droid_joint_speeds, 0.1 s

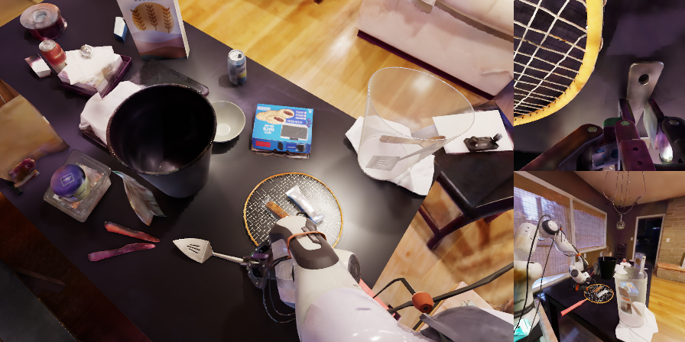R joints 48 35 -34 -134 143 142 -145, 540 138 15, 58 38 -72, -55 83 0, 15. Camera 373 244 959, 35 -30 -89, -65 -76 0

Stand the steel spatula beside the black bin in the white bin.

[0.06, -0.25, -0.07, -0.06, -0.16, 0.17, 0.06, 1.00]
